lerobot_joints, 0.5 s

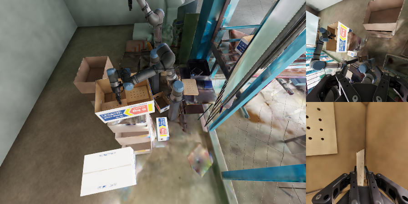R joints 86 -107 -86 -71 118 190, -626 -257 291, -10 -48 -87, -18 -85 49, 26. L joints 40 -92 -32 -162 118 -45, -166 515 697, -23 -47 -85, 11 86 -51, 88. Camera -566 -970 1300, 19 49 -85, 91 -42 -4
{"right_j1.pos": 86.4, "right_j2.pos": -107.0, "right_j3.pos": -86.3, "right_j4.pos": -70.8, "right_j5.pos": 117.8, "right_j6.pos": 189.8, "right_grip.pos": 30, "left_j1.pos": 39.7, "left_j2.pos": -92.0, "left_j3.pos": -32.3, "left_j4.pos": -161.9, "left_j5.pos": 118.3, "left_j6.pos": -45.2, "left_grip.pos": 100}

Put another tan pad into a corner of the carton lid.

{"right_j1.pos": 85.0, "right_j2.pos": -108.0, "right_j3.pos": -88.7, "right_j4.pos": -68.1, "right_j5.pos": 117.4, "right_j6.pos": 188.3, "right_grip.pos": 42, "left_j1.pos": 39.7, "left_j2.pos": -92.0, "left_j3.pos": -32.3, "left_j4.pos": -161.9, "left_j5.pos": 118.3, "left_j6.pos": -45.2, "left_grip.pos": 100}
